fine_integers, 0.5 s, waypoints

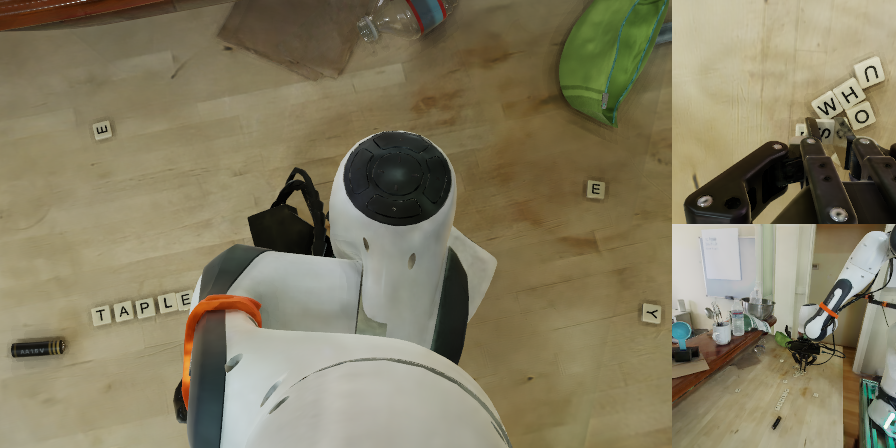R 392 -99 30, -1 -1 -100, 99 14 -1, 17. Camera 219 -35 893, 28 -4 -96, -13 -99 0
39204,-9888,3004,-20642,-23678,160,1711

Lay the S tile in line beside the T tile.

39805,10937,3528,-20921,-23426,76,0
